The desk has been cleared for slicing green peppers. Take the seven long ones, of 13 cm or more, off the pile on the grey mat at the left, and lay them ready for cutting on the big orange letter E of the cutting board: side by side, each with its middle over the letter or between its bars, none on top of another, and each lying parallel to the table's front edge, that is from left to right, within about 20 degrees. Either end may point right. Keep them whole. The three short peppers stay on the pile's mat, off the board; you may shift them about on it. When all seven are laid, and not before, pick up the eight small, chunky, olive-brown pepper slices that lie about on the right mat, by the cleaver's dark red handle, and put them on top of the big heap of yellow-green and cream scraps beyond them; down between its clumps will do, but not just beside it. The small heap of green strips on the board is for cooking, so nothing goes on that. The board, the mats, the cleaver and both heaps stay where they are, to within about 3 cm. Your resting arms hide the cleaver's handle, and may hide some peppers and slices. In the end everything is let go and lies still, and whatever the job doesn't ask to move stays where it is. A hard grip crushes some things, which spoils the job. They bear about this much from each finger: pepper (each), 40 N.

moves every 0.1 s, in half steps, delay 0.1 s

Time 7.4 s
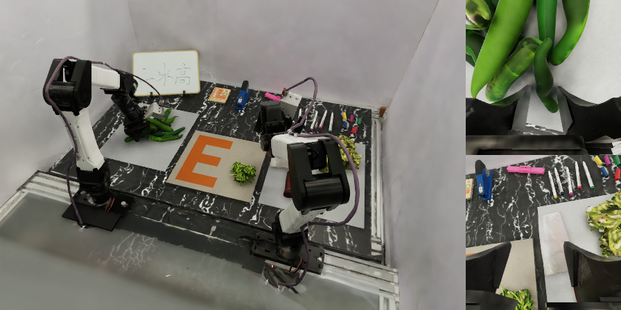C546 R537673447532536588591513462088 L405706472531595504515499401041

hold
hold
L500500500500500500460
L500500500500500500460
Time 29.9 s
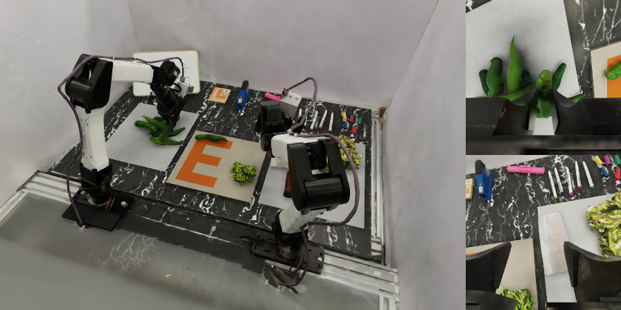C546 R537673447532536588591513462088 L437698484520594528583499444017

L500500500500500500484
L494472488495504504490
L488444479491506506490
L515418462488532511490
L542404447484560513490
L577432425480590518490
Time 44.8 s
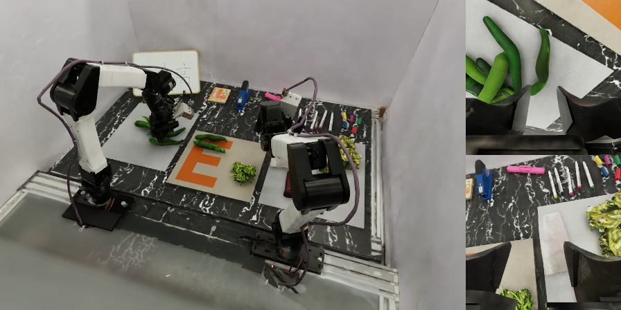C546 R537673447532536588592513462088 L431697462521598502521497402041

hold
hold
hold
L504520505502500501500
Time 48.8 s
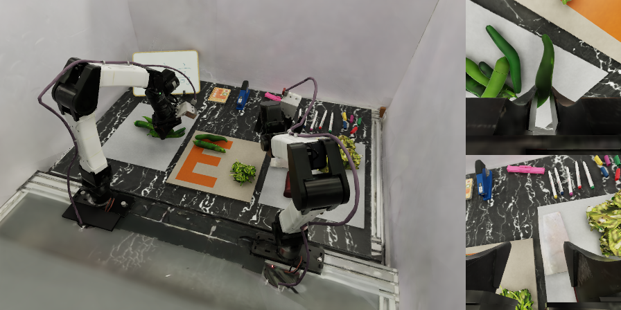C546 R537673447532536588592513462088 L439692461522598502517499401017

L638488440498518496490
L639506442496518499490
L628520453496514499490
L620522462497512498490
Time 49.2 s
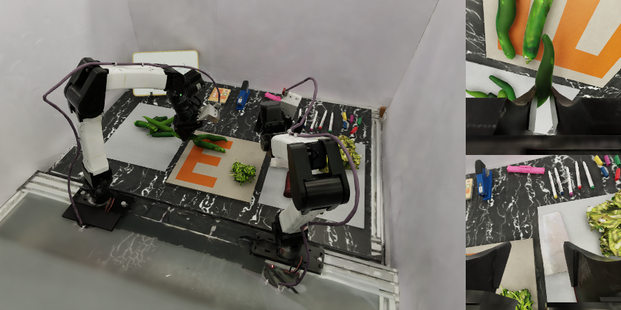C546 R537673447532536588592513462088 L459690452524597499502499400017

L587534481501506496490
L562546495502500494490
L532550503501496496490
L515550506501494498490
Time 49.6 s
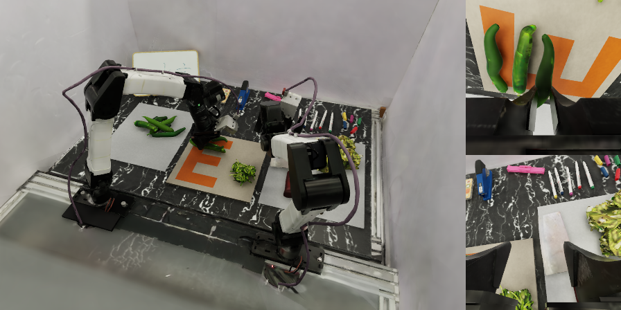C546 R537673447532536588592513462088 L473696447525597497494499400017

L503548502499494502490
L500544503499494502490
L500536503497494500490
L499532502497494500490
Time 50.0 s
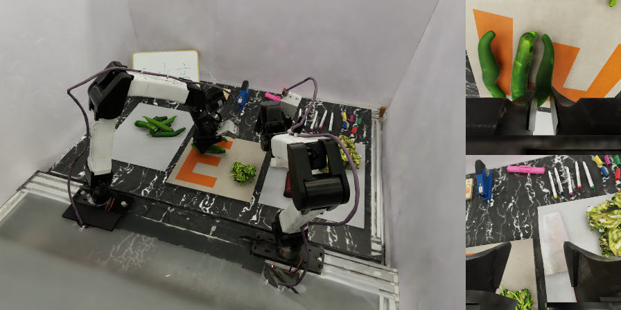C546 R537673447532536588592513462088 L472701447524597497494498400017

L497524500497494500490
L498520499
L500516500
L500514500
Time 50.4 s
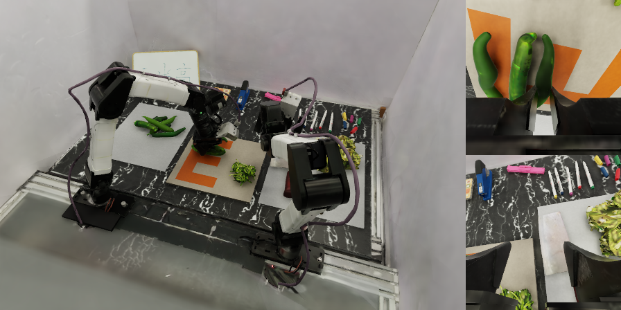C546 R537673447532536588592513462088 L472702447524597497494498400017

L498514499
L498514499
L498514499
L498510499
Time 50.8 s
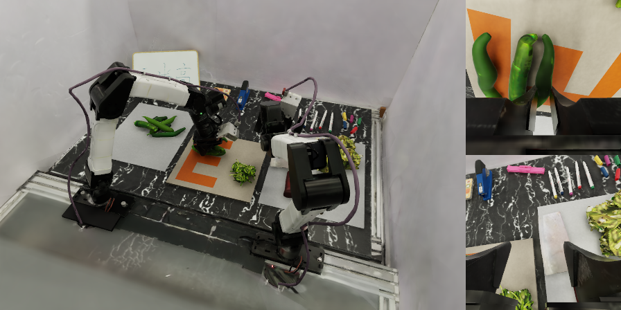C546 R537673447532536588592513462088 L472704447524597497496498400017

hold
hold
hold
hold
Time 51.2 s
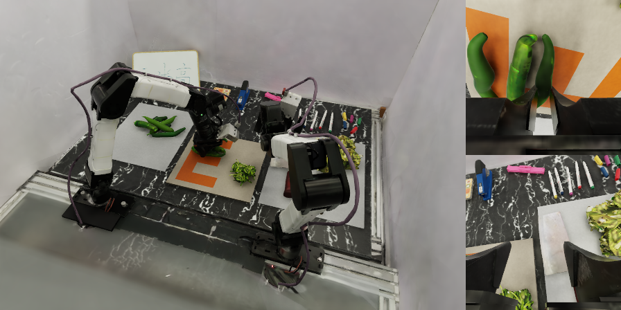C546 R537673447532536588592513462088 L472704447524597497497498400017

L500498500500500500514
L500498500500500500513
L500498500500500500512
hold
hold
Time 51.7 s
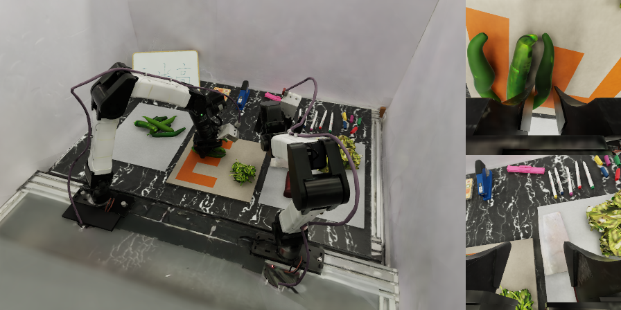C546 R537673447532536588592513462088 L472704447524597497497498400029

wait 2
L490474493498502503500
L481448489494504508500
L463414503496512509500
L454382527500518507500
L422394558504528508500
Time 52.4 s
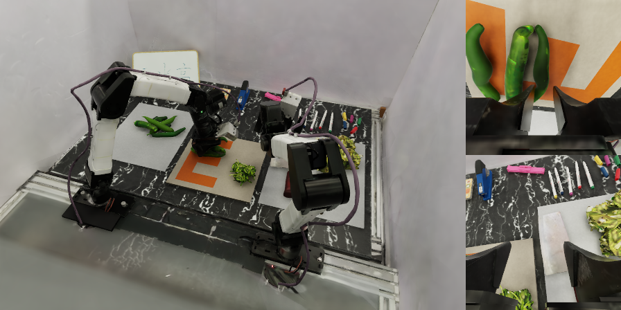C546 R537673447532536588592513462088 L470699448519598494495495400029

L397416577506534509500
L377444584506538512500
L371460585506542516500
L376462589508542516500
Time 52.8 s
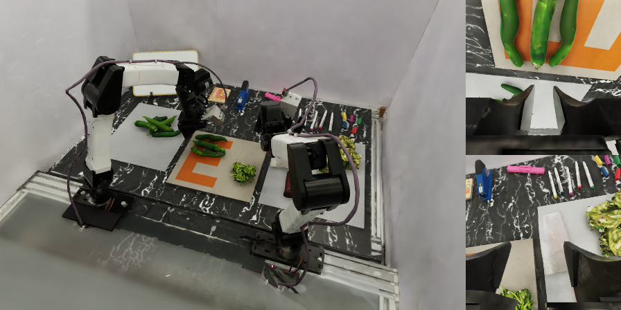C546 R537673447532536588592513462088 L453691461514599493487495401029

L379460591511544515500
L388468590512540514500
L396476585511536515500
L421498567508530513500
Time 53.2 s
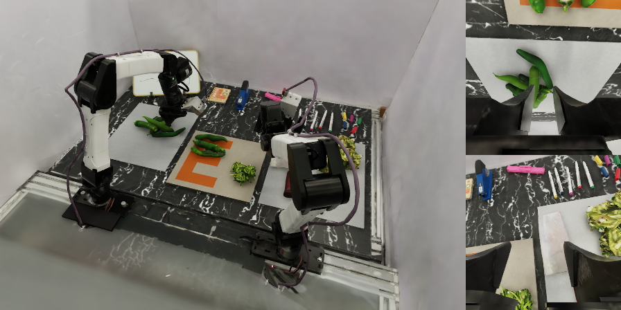C546 R537673447532536588592513462088 L438688474510599496476498403029

L441518552506524512500
L464532526500518510500
L477536508497512508500
L486526500497510508500
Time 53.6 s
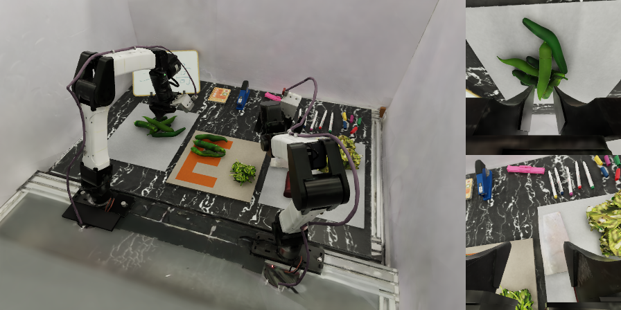C546 R537673447532536588592513462088 L429689482507600498470500405029

L490516498498508506500
L493508500499506504500
L493506500499506504500
L491506499498506506500
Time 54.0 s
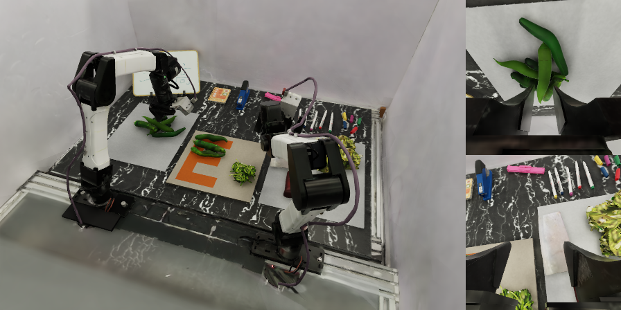C546 R537673447532536588592513462088 L429691482506600497468499405029

L492506497498506506500
L492506497498504506500
L493506495
L495504497
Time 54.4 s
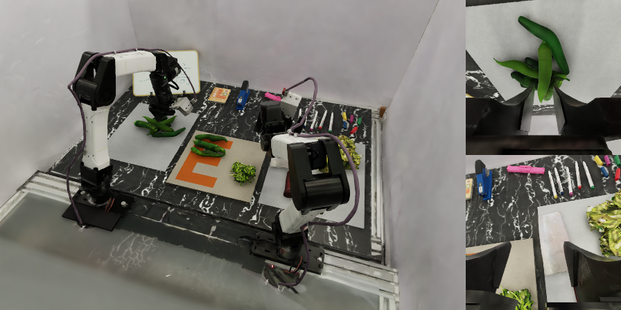C546 R537673447532536588592513462088 L428692482505600497466499406029

L498502496
hold
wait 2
L504520505500504493500
L505540511502508487500
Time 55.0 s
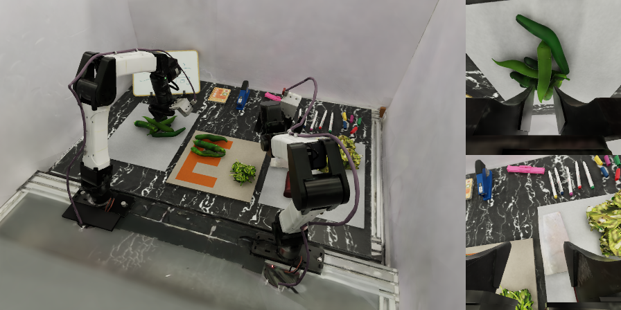C546 R537673447532536588592513462088 L428693482504600497466498406029

L503554510501506488500
L505552513502504490500
L511538512503502492500
L511528508500500493500
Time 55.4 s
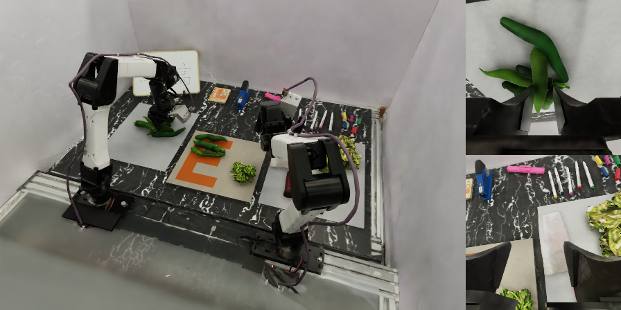C546 R537673447532536588592513462088 L426700481504600495463497407029

L509518504500500493500
L509510504500500493500
L509502504502500494500
L509500504502500494500
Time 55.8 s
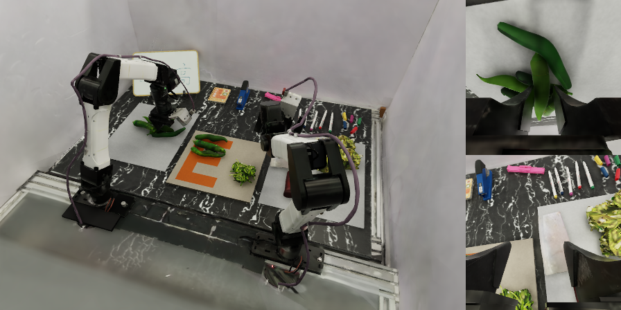C546 R537673447532536588592513462088 L426703481504600494463496407029

L509500504502500494500
L509500504500500493500
L508500503502500494500
L508498503
L503498502
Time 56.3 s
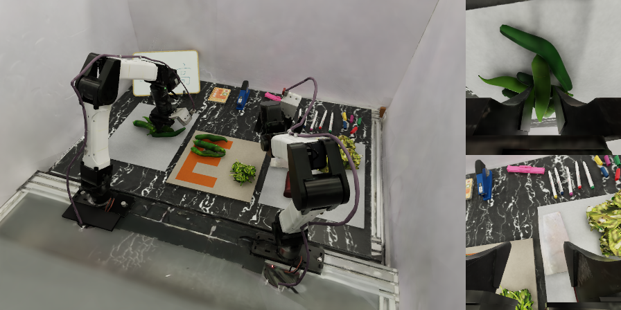C546 R537673447532536588592513462088 L427703481506600495463497407029

L500496503
L500496503
L499496502
L500496500
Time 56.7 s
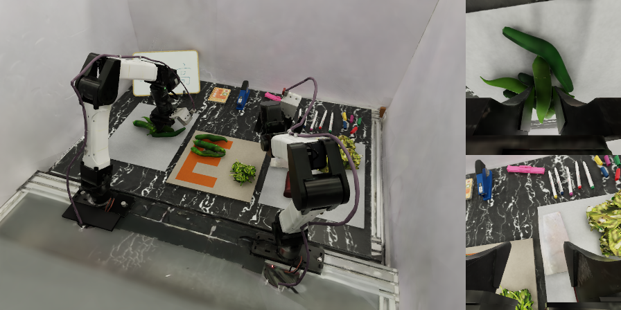C546 R537673447532536588592513462088 L427703481507600495463498407029

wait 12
L499498502500500500471
L499498502500500500471
L500498500500500500482
L500498500500500500486
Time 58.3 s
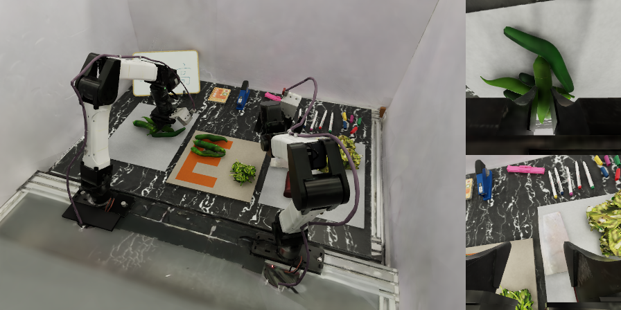C546 R537673447532536588592513462088 L427703481507600495463498407015

L499498502500500500486
L499498502500500500486
L498488496497500500490
L496478492494502501490
L497456490494500501490
L499434492496496499490
L529418476499492494490
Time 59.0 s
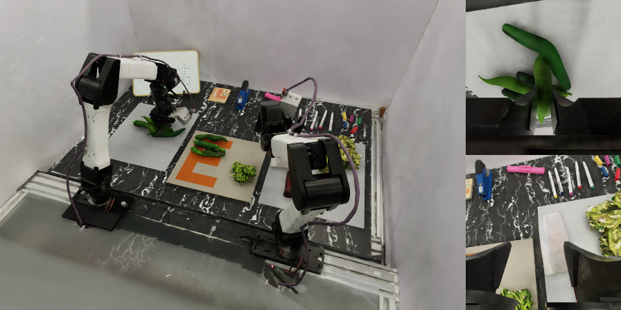C546 R537673447532536588592513462088 L427701481506600493463496407015

L558410455500486490490
L595438428498484486490
L625466407494482484490
L634494394490480483490
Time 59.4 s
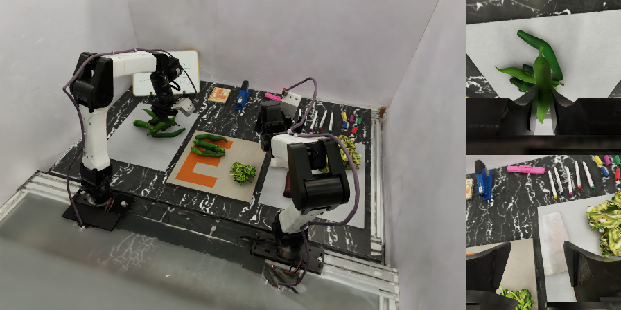C546 R537673447532536588592513462088 L435689476510599496466500406015

L627510389487478484490
L623516391487476484490
L627510396491476481490
L632506400494476481490
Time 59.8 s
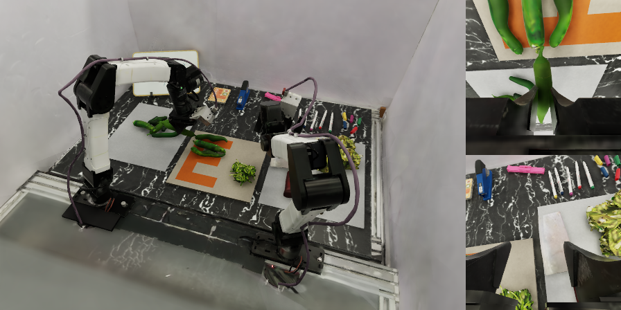C546 R537673447532536588592513462088 L456690457516598492470497405015

L634506401495478479490
L624512411495480479490
L614520421495482479490
L586540448496486485490
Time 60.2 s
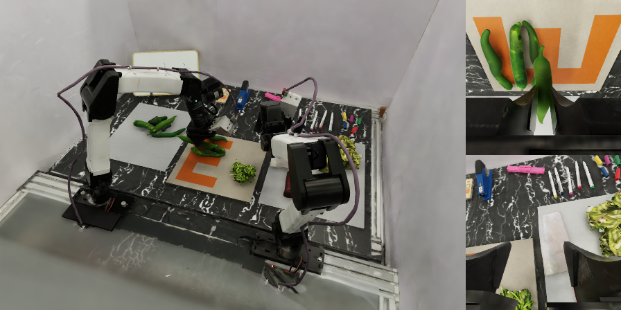C546 R537673447532536588592513462088 L471690443523597492473499404015

L562562468497490490490
L533574484495494497490
L520578492494496501490
L515566496
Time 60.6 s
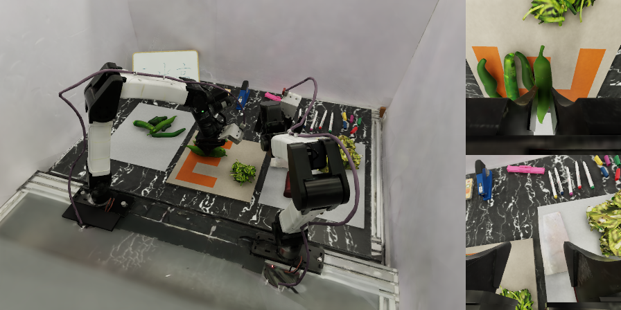C546 R537673447532536588592513462088 L478696437527596493476499403015

L517554497
L514548498
L512546496496498502490
L511540495
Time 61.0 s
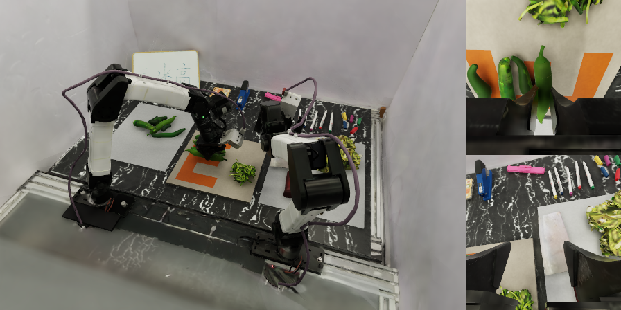C546 R537673447532536588592513462088 L478699437528596493476500403015

L511536495
L510530497
L511526498
L511526495
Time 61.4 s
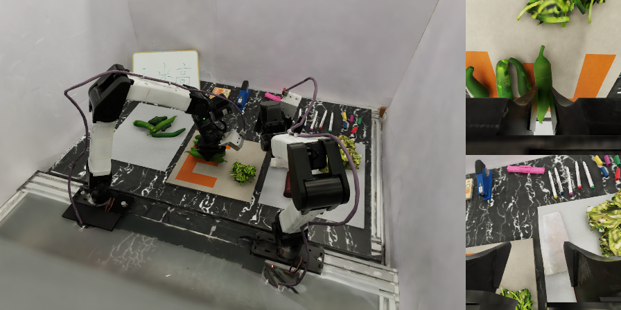C546 R537673447532536588592513462088 L478701437527596493476499403015

L511526495
L508522496
L507514497
L507504497
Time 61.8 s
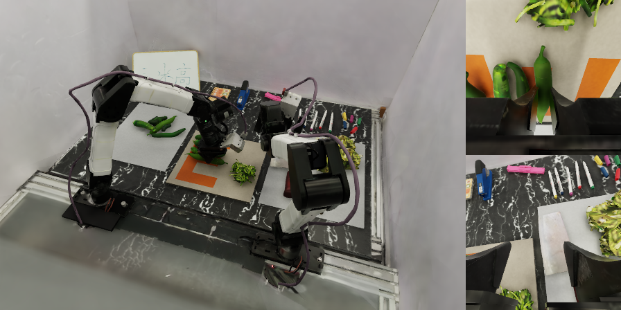C546 R537673447532536588592513462088 L479704437526596491477497403015

L506502499
hold
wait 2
L501500498500500500514
L501500498500500500513
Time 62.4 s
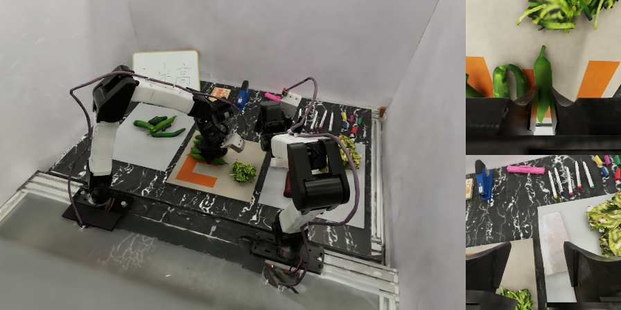C546 R537673447532536588592513462088 L479704437527596491478498403015

L500500500500500500512
hold
L499496502
L499496502
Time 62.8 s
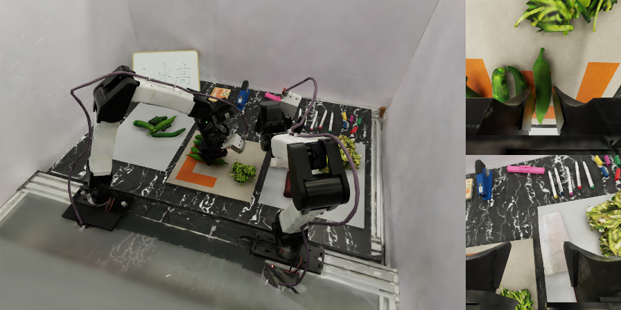C546 R537673447532536588592513462088 L480704437526596491477497403027

L499496502
L488472499498502503500
L479446495495504507500
L456416513498508503500
L439396535500512497500
L401408565502514494506
